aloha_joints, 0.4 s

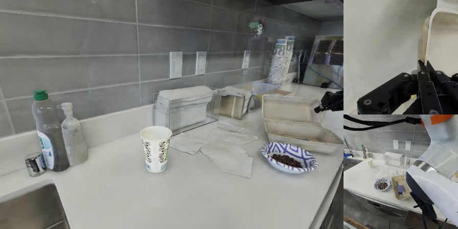R joints -39 12 -19 -130 81 142 -83, 395 -462 97, 69 -5 -73, 50 76 42, 5. Camera 230 488 345, 72 -59 -36, -63 -78 2
[-0.675, 0.214, -0.331, -2.260, 1.421, 2.481, -1.443, 0.05]

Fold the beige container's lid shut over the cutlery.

[-0.676, 0.130, -0.316, -2.363, 1.742, 2.516, -1.839, 0.00]
